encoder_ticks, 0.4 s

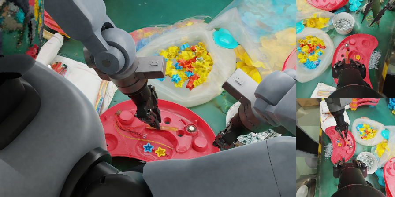R joints -116 -44 51 113 64 -14 -22, 380 -181 127, 5 33 -94, 99 -10 2, 33. L joints -39 -70 109 -107 -108 20 -19, 381 -14 39, 15 -30 -94, -89 -46 0, 21. Camera -171 -357 1126, 46 31 -83, 56 -83 0
733,1544,2629,3330,2778,1887,1794,33,1603,1247,3285,825,814,2278,1836,21

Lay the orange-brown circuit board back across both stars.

733,1544,2629,3330,2778,1887,1794,33,1620,1234,3284,846,816,2273,1834,20
